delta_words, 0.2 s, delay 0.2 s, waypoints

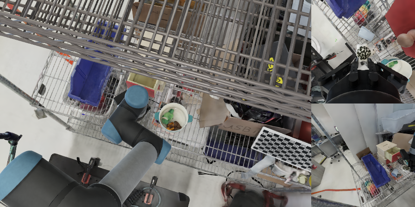R -85 1251 280, -9 99 -5, 81 11 57, 26. Camera 1362, 0 96 27, 100 0 0

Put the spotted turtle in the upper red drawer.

R up 150 away 30 tipnear 13 cw 19 tipright 5 close 26
